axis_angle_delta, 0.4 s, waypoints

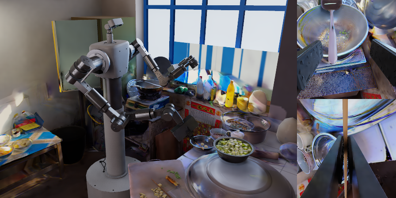R 665 -140 133, 47 33 -82, -62 -54 -57, 3. L 261 635 361, -69 38 -62, 47 88 0, 62. Camera 904 -1674 986, -32 88 -34, 94 34 0

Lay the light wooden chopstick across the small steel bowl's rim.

right position: 3.6 13.6 -2.8; rotation: 0.61 -0.58 -0.54 14.4; gripper: 0.0
left position: -0.4 -0.1 -0.4; rotation: -0.15 0.53 0.84 0.4; gripper: 6.2
